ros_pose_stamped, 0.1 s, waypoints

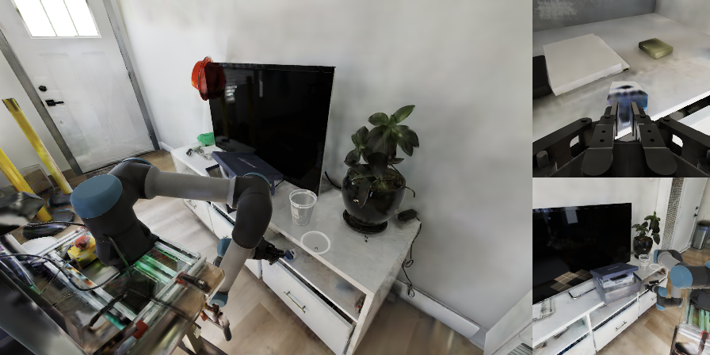R 339 421 357, 60 62 -50, 72 -70 0, 13. Camera 641 -186 1200, -43 73 -52, 88 48 -5
pose: {position: {x: 0.3390, y: 0.4207, z: 0.3570}, orientation: {x: -0.798, y: -0.336, z: -0.460, w: 0.195}}
gripper: {position: 0.0129}

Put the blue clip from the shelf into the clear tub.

pose: {position: {x: 0.3482, y: 0.4160, z: 0.3878}, orientation: {x: -0.851, y: -0.345, z: -0.380, w: 0.109}}
gripper: {position: 0.0001}
